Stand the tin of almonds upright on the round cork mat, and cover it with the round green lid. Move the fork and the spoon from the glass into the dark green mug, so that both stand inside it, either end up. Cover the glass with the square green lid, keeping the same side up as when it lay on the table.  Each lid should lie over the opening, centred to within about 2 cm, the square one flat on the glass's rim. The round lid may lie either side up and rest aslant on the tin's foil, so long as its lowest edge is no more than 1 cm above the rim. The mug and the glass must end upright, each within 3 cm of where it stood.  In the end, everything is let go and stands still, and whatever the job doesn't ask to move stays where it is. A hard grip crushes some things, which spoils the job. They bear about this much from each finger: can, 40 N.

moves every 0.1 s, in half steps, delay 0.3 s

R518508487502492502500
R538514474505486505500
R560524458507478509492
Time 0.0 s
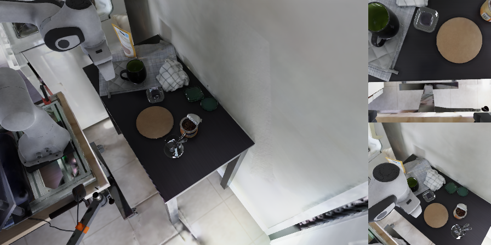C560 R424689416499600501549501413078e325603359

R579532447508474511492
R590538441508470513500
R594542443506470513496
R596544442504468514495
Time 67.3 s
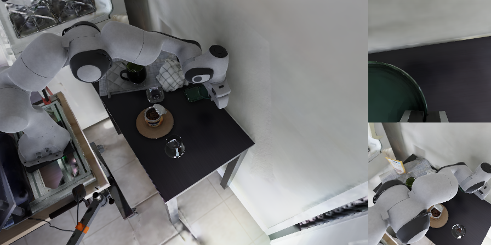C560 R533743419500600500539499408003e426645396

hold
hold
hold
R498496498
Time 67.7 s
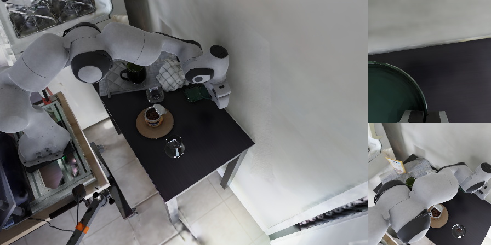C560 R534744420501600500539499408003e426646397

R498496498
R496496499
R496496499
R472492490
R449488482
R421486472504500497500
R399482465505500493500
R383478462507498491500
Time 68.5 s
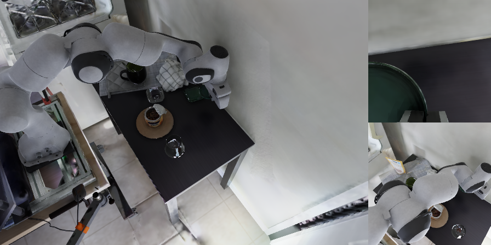C560 R534744419500600499539499408003e426645396

R396476468507498493500
R390476469507496493500
R388478469509496493500
R382482468509496491500
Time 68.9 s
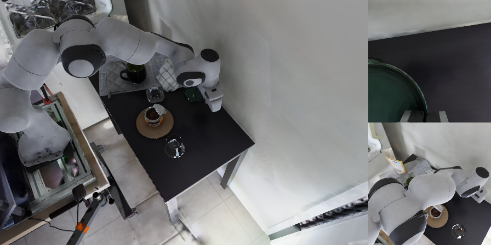C560 R525744416503600500538499407003e422637395

R399484474509496493500
R396484472509496493500
R394482470511496492500
R386482468511496490500
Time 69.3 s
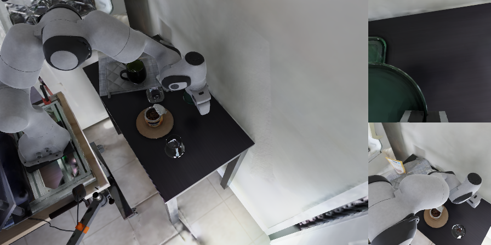C560 R513743412506600501537499407003e415626393

R403482473509496491500
R396482472509496491500
R394482472509494491500
R386484469509494491500
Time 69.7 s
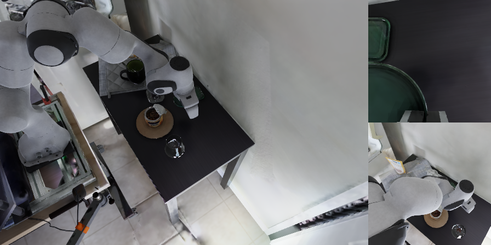C560 R502743408510599504537500407003e409619390

R403484473507496491500
R400486471505496493500
R396488470503496495500
R389492467501496496500
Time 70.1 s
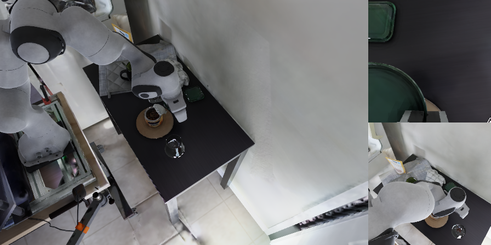C560 R491743404513599507537502407003e403614387

R406492470501496496500
R421508476501496496500
R441520483501496496500
R453530487501496496500
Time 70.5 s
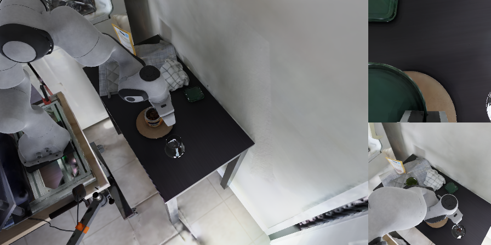C560 R479743400513599508537503407003e398610385

R462534488501496496500
R468536489499496496500
R474534490499496496500
R476532492
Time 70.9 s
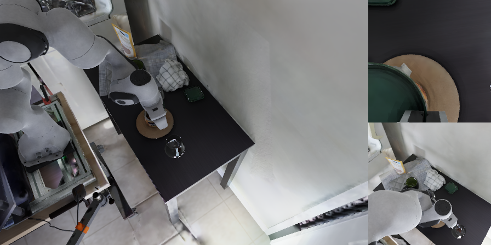C560 R472745398514599509537503407003e396609384

R481524493
R483522493
R485522492
R487524494
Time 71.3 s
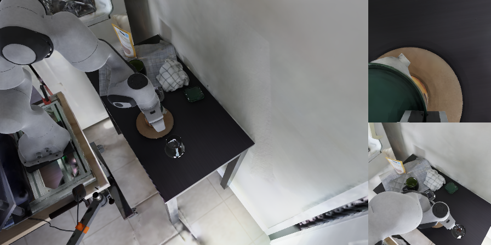C560 R470749398514599509537503407003e398610384

R487522494
R489518496
R489512496
R491508495
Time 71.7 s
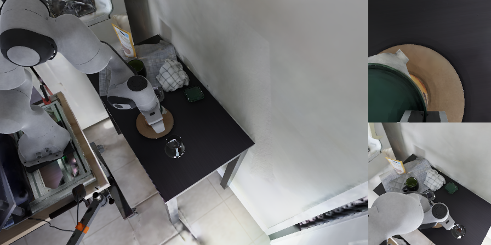C560 R469752398514599509537503407003e400611383

R491506495
R491506495
R491506495
R491504495
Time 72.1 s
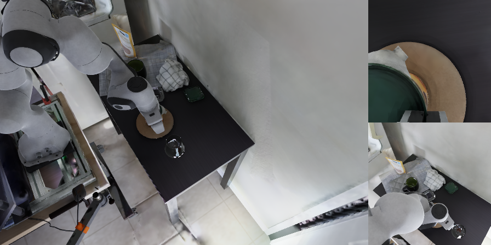C560 R469753398514599509537503407003e401612383

R493502497
R496500501
hold
hold
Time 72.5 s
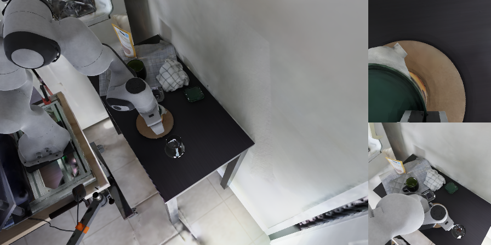C560 R468754397515598509539502408003e402612383

hold
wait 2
R500498500500500500514
R500498500500500500513
R500498500500500500509
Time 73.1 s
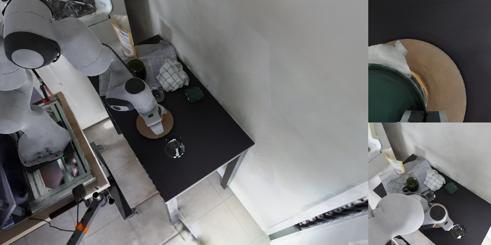C560 R468754397515598509539502408003e402612383

hold
hold
hold
hold
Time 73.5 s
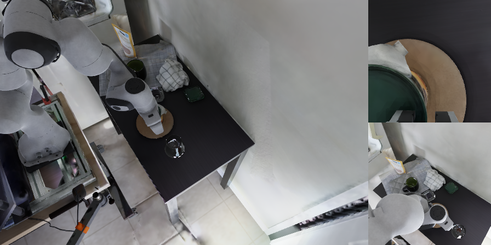C560 R468754397515598509539502408015e402612383

hold
R500484500
R500470500
R500444500
R498422500
R515424518499502504512
R533434539497506507512
